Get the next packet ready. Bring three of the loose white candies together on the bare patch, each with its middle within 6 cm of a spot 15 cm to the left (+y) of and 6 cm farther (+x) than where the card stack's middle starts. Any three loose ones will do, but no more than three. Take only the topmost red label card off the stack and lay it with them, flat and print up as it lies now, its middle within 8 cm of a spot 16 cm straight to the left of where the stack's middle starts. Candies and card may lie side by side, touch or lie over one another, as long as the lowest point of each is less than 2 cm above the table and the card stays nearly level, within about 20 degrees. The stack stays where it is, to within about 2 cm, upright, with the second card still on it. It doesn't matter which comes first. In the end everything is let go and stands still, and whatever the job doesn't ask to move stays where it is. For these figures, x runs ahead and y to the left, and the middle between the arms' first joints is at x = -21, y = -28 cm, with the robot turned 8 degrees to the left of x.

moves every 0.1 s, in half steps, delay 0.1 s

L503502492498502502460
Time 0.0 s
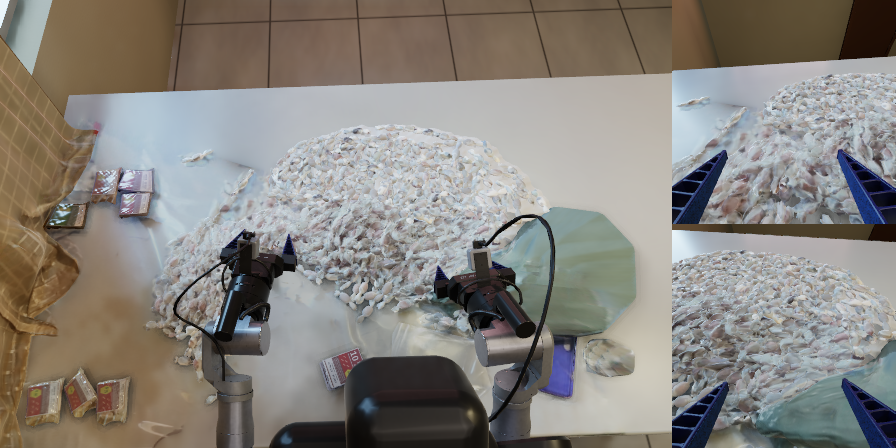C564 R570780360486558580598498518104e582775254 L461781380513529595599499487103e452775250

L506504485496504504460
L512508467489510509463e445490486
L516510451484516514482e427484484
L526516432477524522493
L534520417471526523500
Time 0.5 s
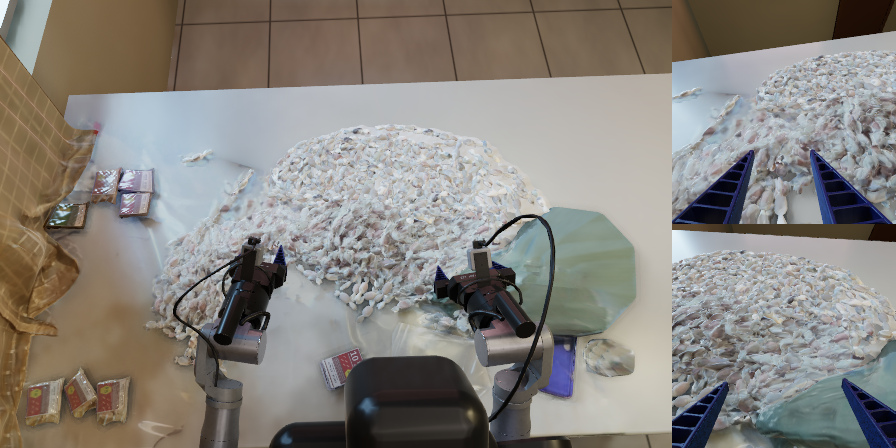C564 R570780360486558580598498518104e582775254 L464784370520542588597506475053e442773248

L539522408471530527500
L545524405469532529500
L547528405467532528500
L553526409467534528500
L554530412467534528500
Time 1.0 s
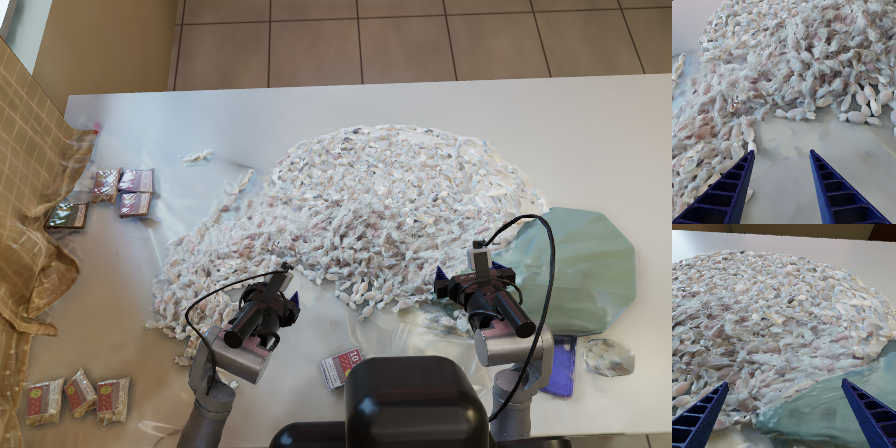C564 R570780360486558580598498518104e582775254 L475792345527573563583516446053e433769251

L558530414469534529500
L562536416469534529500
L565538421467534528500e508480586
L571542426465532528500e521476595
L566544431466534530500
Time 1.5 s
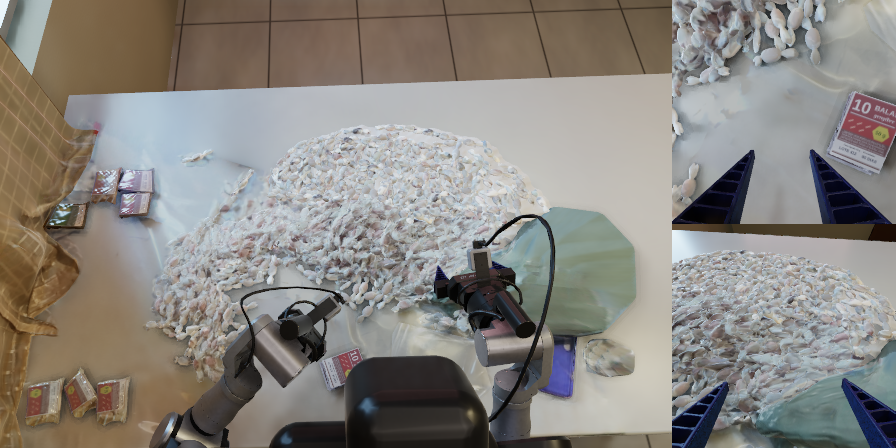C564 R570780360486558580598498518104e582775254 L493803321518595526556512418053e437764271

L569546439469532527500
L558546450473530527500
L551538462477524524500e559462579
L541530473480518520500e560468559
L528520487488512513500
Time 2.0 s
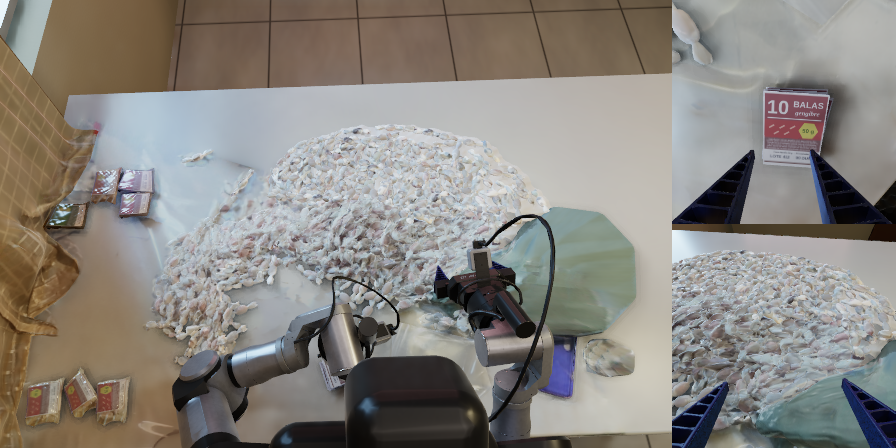C564 R570780360486558580598498518104e582775254 L507812310503600502536501407053e446756289

L519512494493506507500
L508506497e506484517
Le496484514
L496500504
hold
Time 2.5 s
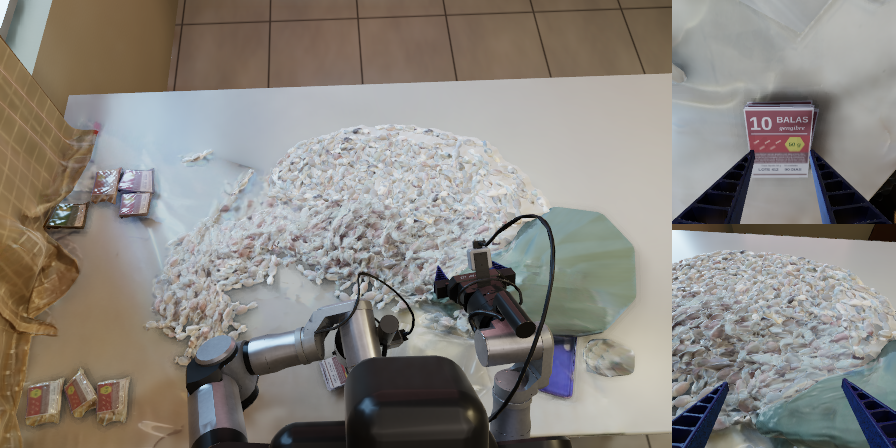C564 R570780360486558580598498518104e582775254 L509814309500600499534499406053e450753294

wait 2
L500506502
L498512502500502500500
L498510502e488478517
L498512502e487470523
L495512506502502500500
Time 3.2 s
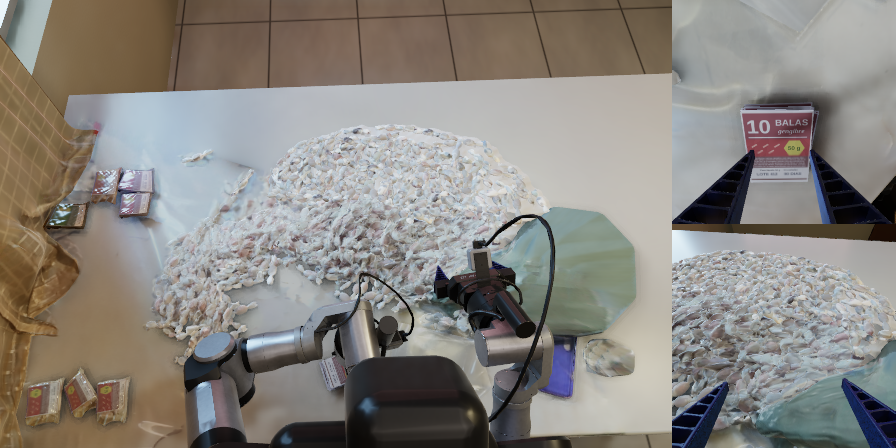C564 R570780360486558580598498518104e582775254 L509816310500600499533499406053e449751296

L496510502
L498506500e494476515
L500508500e496470522
L498506504
L498506500
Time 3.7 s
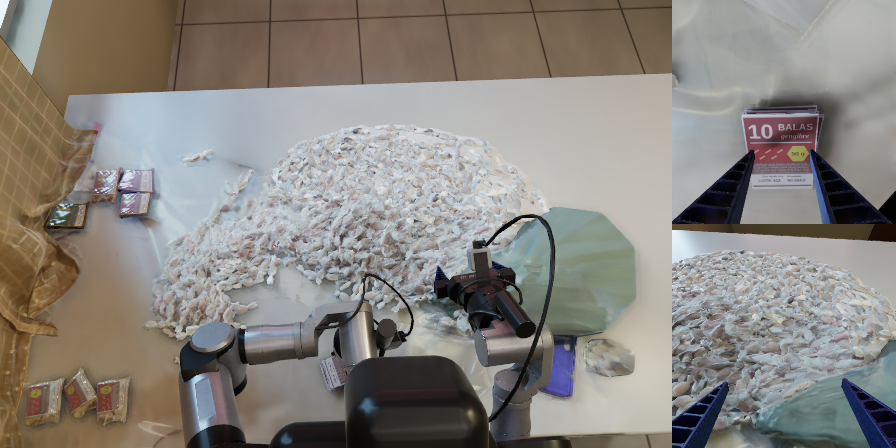C564 R570780360486558580598498518104e582775254 L509818310500600500532500405053e448746299

L498506500
L498508500e498478514
L498508500e498476516
L498506502
L498508502
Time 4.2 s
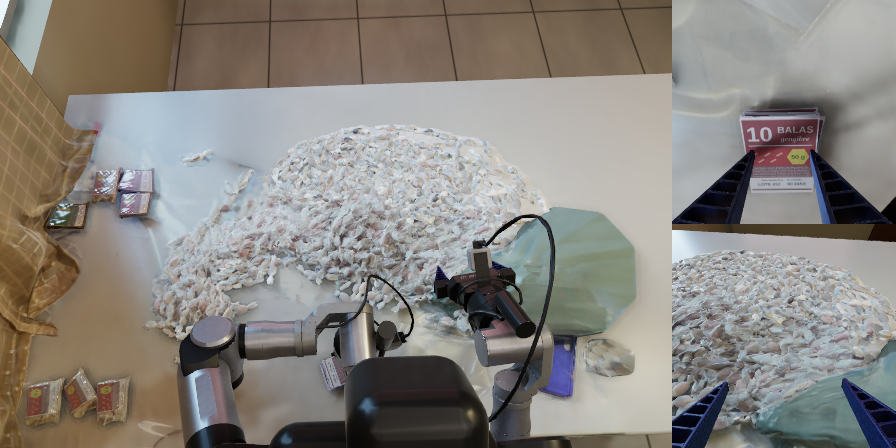C564 R570780360486558580598498518104e582775254 L509819310500600499532499405053e448743301

L498510502
L500500500
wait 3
L498498500
L496494502500502500500
L496494502500502500526
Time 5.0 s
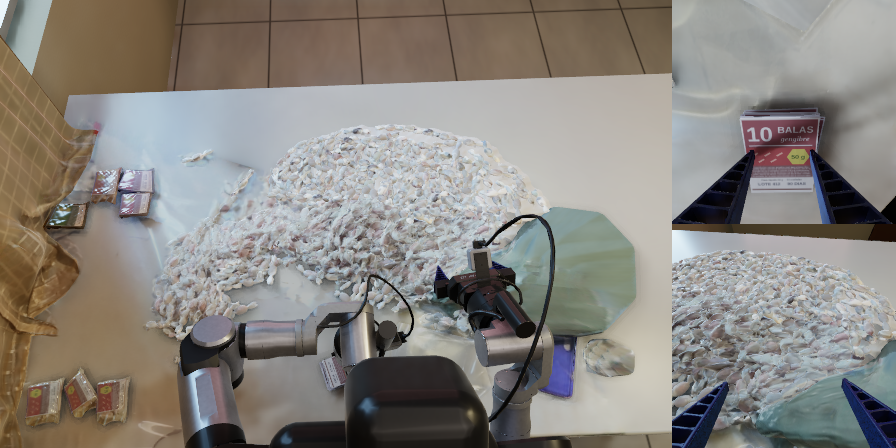C564 R570780360486558580598498518104e582775254 L509819310500600499532499405053e448743301

L498494500500500500526e499480512
L500502500500500500514e501482510
L500510502
L500508500
hold
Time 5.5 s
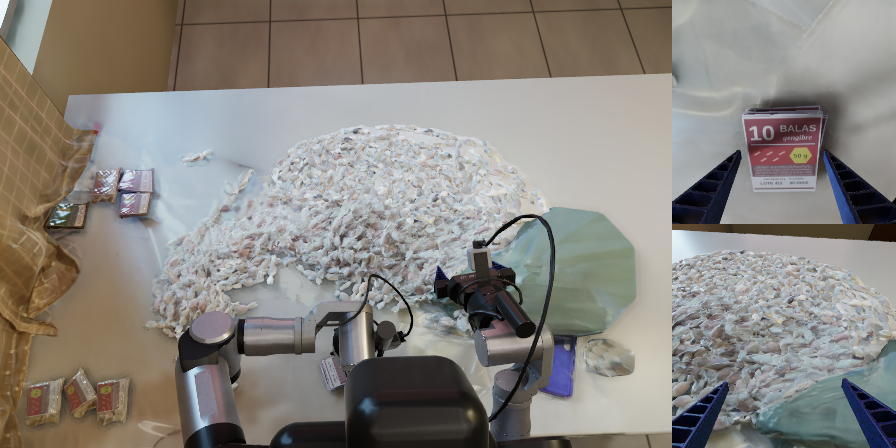C564 R570780360486558580598498518104e582775254 L508819310500600500532500405078e447741302

hold
hold
L500502500500500500481
L500502500500500500481
L500500500500500500490
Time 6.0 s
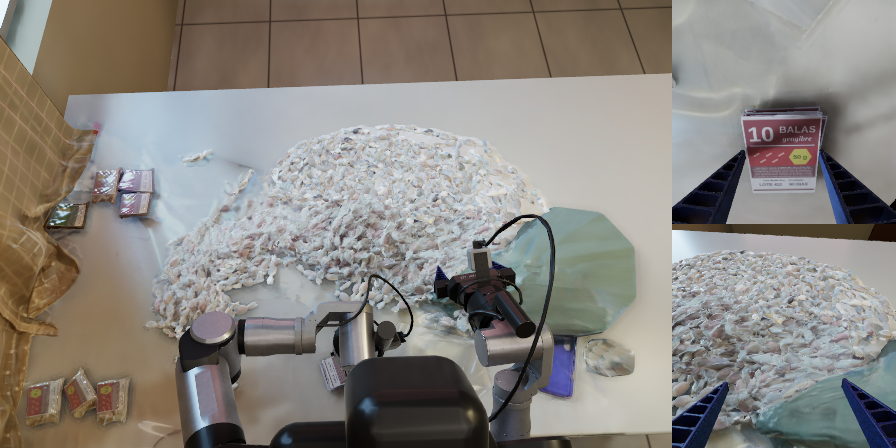C564 R570780360486558580598498518104e582775254 L508819310500600500532500405065e447740302

L500500500500500500494
L500500500500500500494
L500500500500500500494
L500500500500500500504
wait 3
L494488499
L488476499
L454464501
L422462499
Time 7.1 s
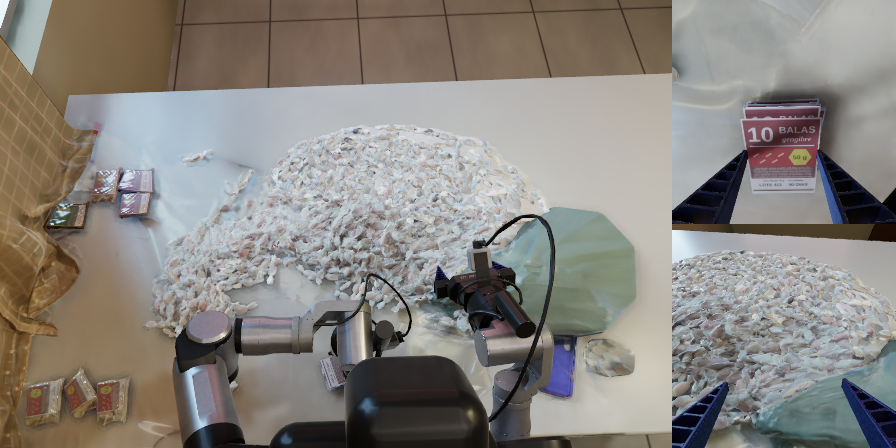C564 R570780360486558580598498518104e582775254 L505815310500600499532499405065e442738301

L396478498
L386492493e396460460
L386512493e403466449
L390528493
L420540493
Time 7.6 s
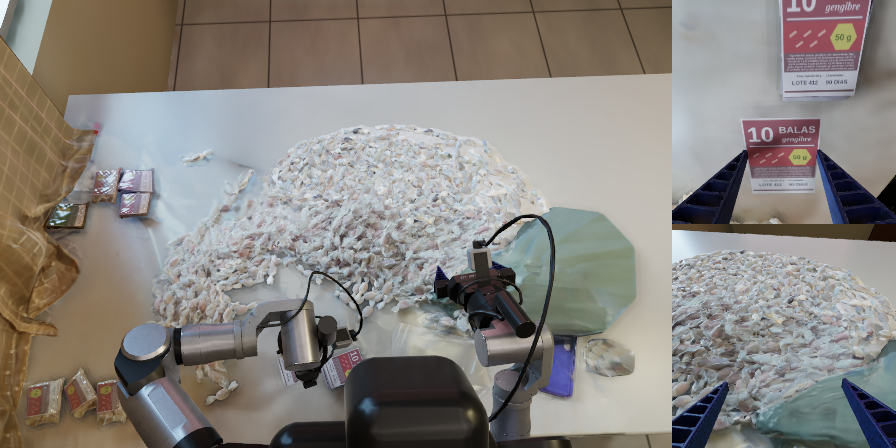C564 R570780360486558580598498518104e582775254 L475816310500600500532500405065e421731293

L450546494
L476534495
L486522496
L498510500
L498504500
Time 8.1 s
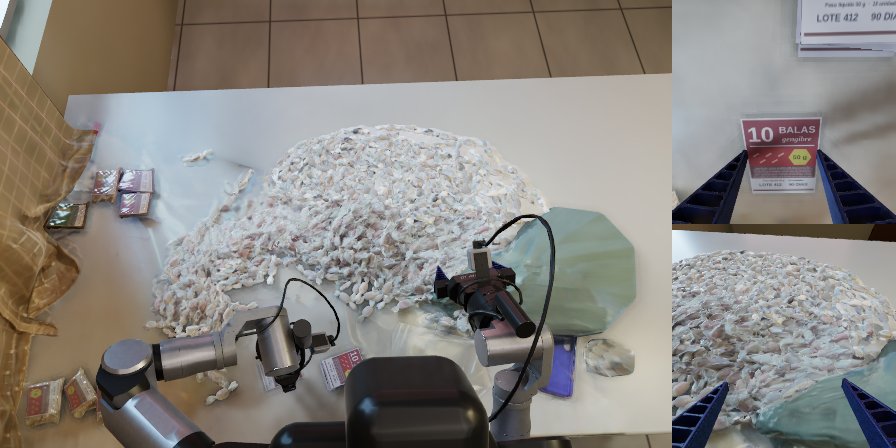C564 R570780360486558580598498518104e582775254 L470822309500600500532500405065e415731288

hold
hold
hold
L500500500500500500514
L500500500500500500513
L496484500500500500509
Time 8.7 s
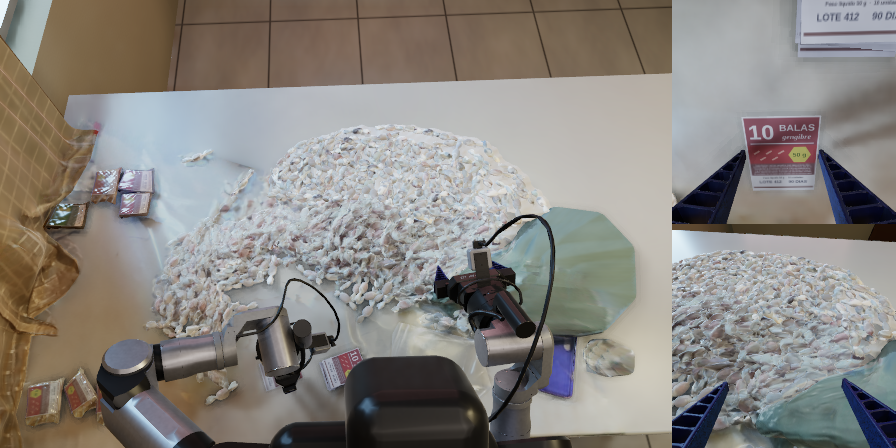C564 R570780360486558580598498518104e582775254 L470822309500600500532500405077e414729287

L494468497
L467442488500498500460
L440426475500496500460
L409444465502494500472
L397468454502494500492
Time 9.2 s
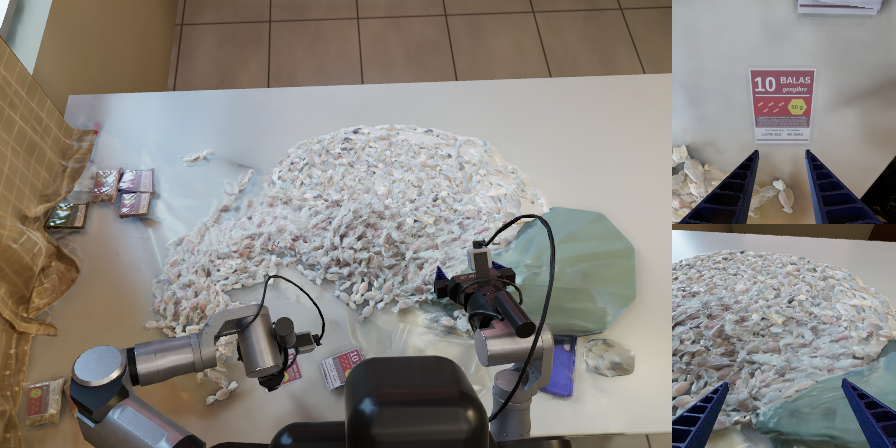C564 R570780360486558580598498518104e582775254 L458810305500600500535500406038e406719279

L391494449498492502500
L399510452498494500500
L426518463
L453520474498496500500
L481512490
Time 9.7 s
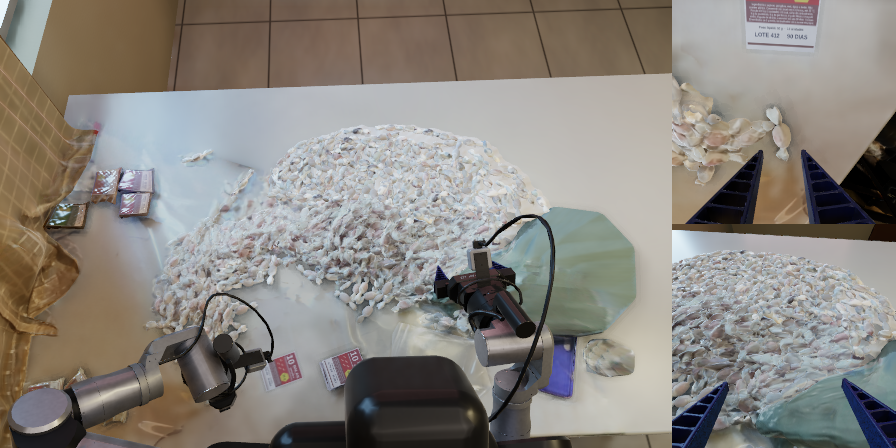C564 R570780360486558580598498518104e582775254 L437811295501600499539499408037e397704263

L492504497
hold
hold
L500506500502498500500
L500512500502496502500
L500512496
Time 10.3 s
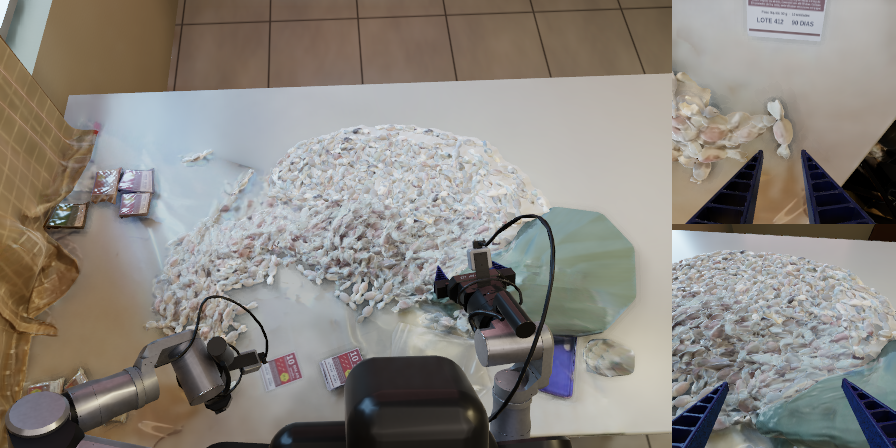C564 R570780360486558580598498518104e582775254 L435813295500600500541500409037e397704262

L498512496498496500500
L496514498
L498512498500496500500
L498512498500494500500
L500514496
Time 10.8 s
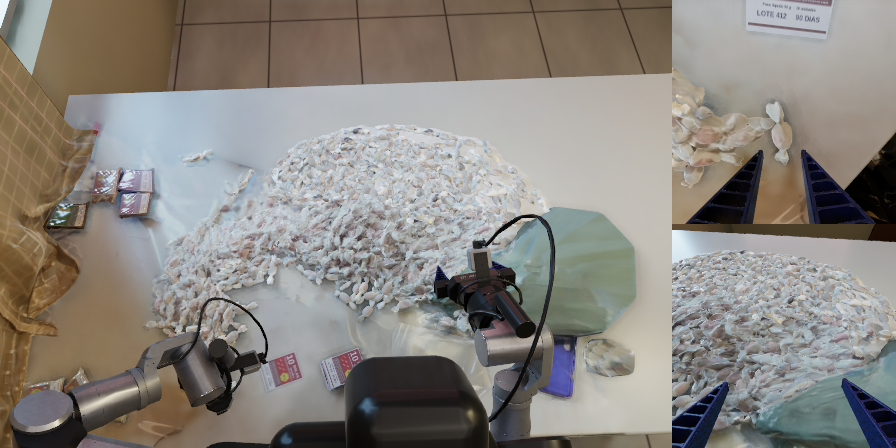C564 R570780360486558580598498518104e582775254 L435816295500600500544500410037e397706263

L498512498500496500500
L500510498
L500510500
L502510498
L500510498
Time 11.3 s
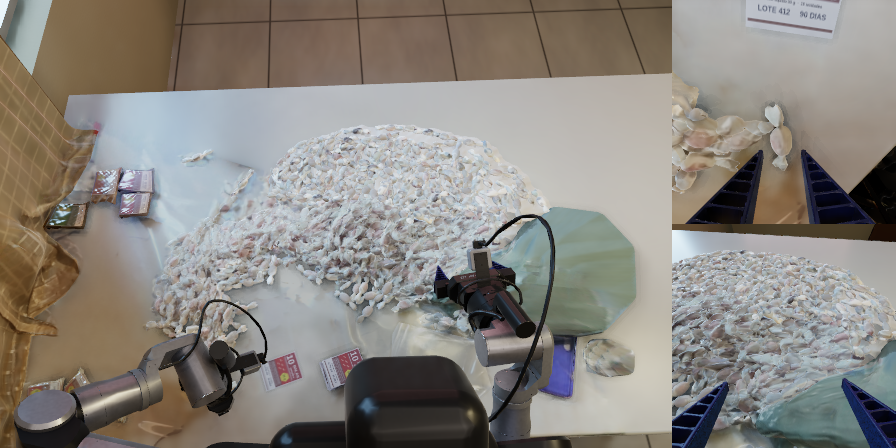C564 R570780360486558580598498518104e582775254 L434818295500600500546500411037e397708263

L500510498
L500510500
L502510500
L502510498
L500510498
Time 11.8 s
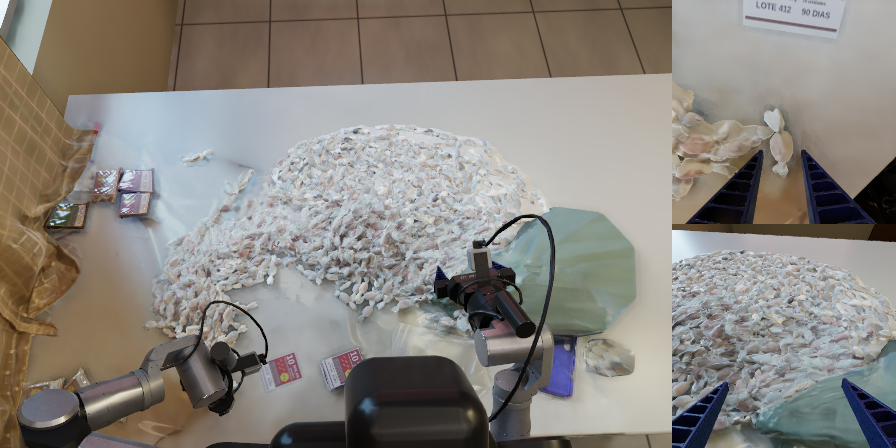C564 R570780360486558580598498518104e582775254 L434821295500600500546500411037e397710264

L500510498
L500510498
L502510498
L502506500
hold
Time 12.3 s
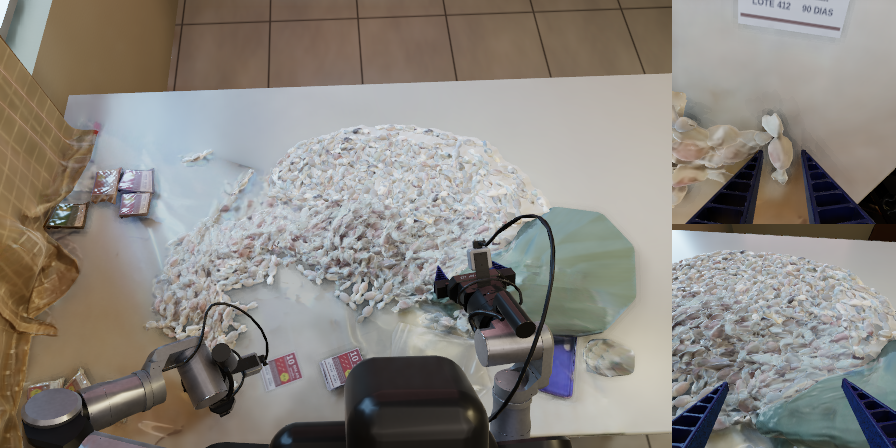C564 R570780360486558580598498518104e582775254 L435823295500600500546500411037e397711264

hold
hold
hold
L500502498500500500463
L500502498500500500463
L500502500500500500478
